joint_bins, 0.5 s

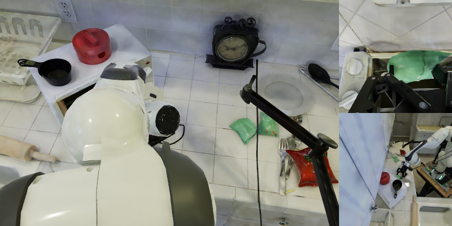R joints -25 7 10 -133 101 160 -119, 593 -141 93, 71 17 -68, -22 98 2, 72. Camera 18 -66 840, 55 -23 -80, -38 -92 0

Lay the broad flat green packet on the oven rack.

130 128 129 128 133 130 125 91
